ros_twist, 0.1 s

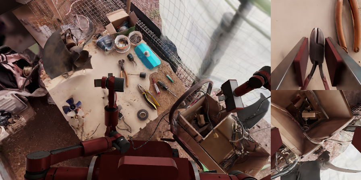R 422 -452 98, 0 11 -99, 100 6 1, 92. L 539 188 63, 44 -1 -90, 8 -100 5, 20. Camera 43 43 1106, 40 0 -92, 4 -100 2

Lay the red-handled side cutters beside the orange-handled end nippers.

right_twist: {linear: {x: 0.000, y: 0.000, z: 0.000}, angular: {x: 0.00, y: 0.00, z: 0.00}}
right_gripper: {position: 0.092}
left_twist: {linear: {x: 0.245, y: -0.075, z: 0.112}, angular: {x: -0.46, y: -0.76, z: 0.73}}
left_gripper: {position: 0.000}
